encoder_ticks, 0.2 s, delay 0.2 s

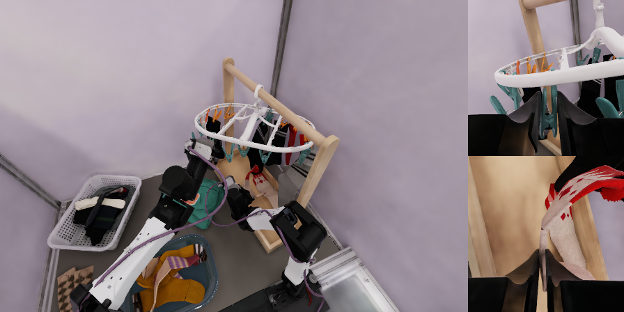R joints 19 97 42 26 44 -22, 411 -299 87, 81 -45 -37, -14 -76 63, 4. L joints -52 115 117 17 -9 16, 410 -155 469, 70 -64 32, -61 -77 -20, 17. Camera -59 -41 916, 63 -26 -73, -38 -92 0
2268,3149,2525,2348,2548,1799,4,1451,3355,3385,2241,1945,2226,17

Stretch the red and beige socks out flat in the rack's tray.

2250,3187,2498,2433,2572,1771,0,1451,3355,3385,2241,1945,2226,12
